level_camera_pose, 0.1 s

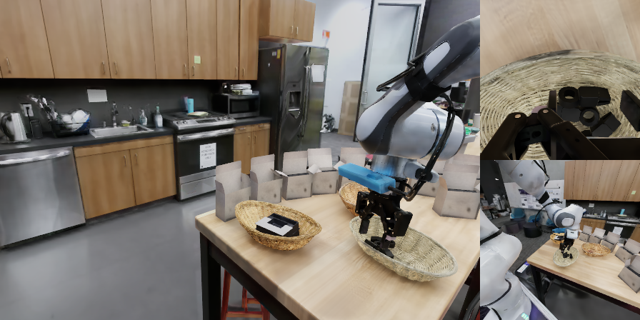R 332 377 555, -12 99 -10, -28 7 96, 67. Camera 423, 0 31 95, 100 -1 0
R583594389488599490472507596067

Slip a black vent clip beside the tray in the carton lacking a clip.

R584595388490599490472507596067
